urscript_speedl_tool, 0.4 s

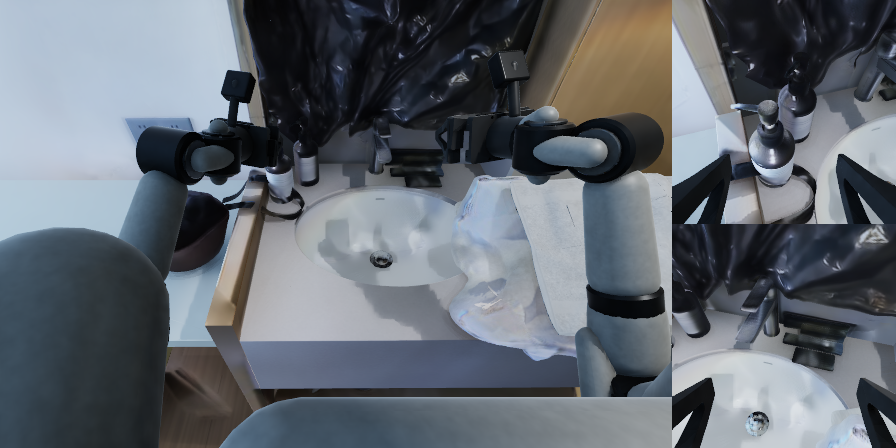R 216 284 497, -25 42 87, 96 1 27, 90. L -137 332 552, 26 43 86, 96 -1 -28, 67. Base. Camera 538, 0 71 70, 100 0 0

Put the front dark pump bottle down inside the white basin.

speedl(in_tool([0.000, 0.000, 0.000, 0.00, 0.00, 0.00]), a=5) # right
rq_move(2) # right
speedl(in_tool([-0.053, -0.020, 0.044, 0.02, 0.00, 0.00]), a=5) # left
rq_move(64) # left
set_base([0.000, 0.000, 0.000])
